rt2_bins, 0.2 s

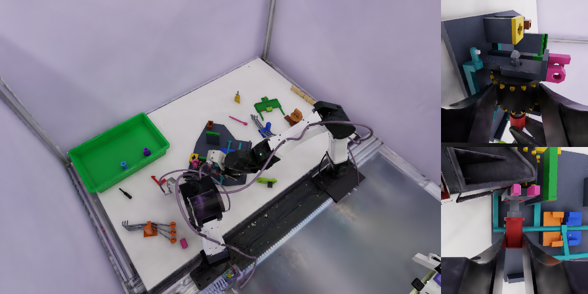R 255 87 76, 64 36 -68, 65 -72 23, 20. L 312 145 67, 84 -46 -28, 19 -22 96, 56. Camera -167 411 1055, 45 -33 -83, -60 -80 0

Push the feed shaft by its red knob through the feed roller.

0 133 133 129 130 126 128 255 128 128 128 128 128 128 44
